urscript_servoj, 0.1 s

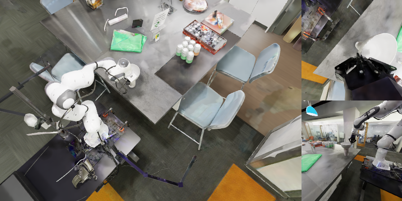R joints -28 -28 29 -148 27 130 32, 440 37 199, 17 13 -98, 75 62 22, 4. Camera -120 -679 1578, 35 29 -89, 65 -76 0
servoj([-0.4939, -0.4889, 0.5054, -2.5808, 0.4773, 2.2705, 0.5508])
rq_move(242)

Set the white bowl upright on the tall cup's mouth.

sync()
